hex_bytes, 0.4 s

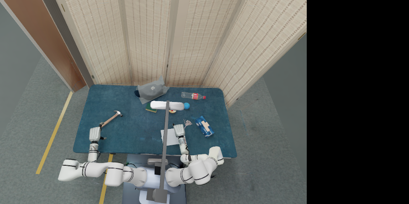R 211 1333 460, -37 92 15, -28 -26 93, 66, tips -38 85 129, -53 141 138, -39 80 76, -54 83 61, -64 75 55. L -374 1219 417, 41 77 50, -19 -46 87, 105, tips -2 57 150, 11 154 149, 18 84 88, 28 75 77, 50 74 67. Camera 1412, 1 87 49, 100 -1 0

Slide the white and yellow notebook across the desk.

81780291080080080068F800800800800800800800800800800800800800800800800800800800800800000800800800800800800800800800800800800800800800
